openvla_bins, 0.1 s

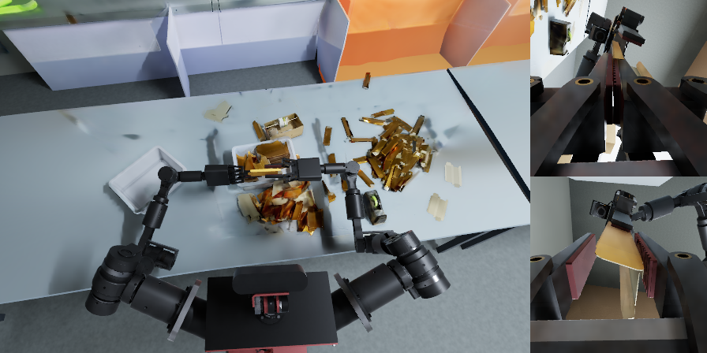R 13 -22 1209, -100 4 -4, 5 92 -39, 37. L -29 -11 1216, 100 -4 3, -1 -69 -72, 0. Camera 1313, 0 -48 -88

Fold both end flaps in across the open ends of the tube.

130 127 127 128 128 128 113 128 128 128 128 128 128 0
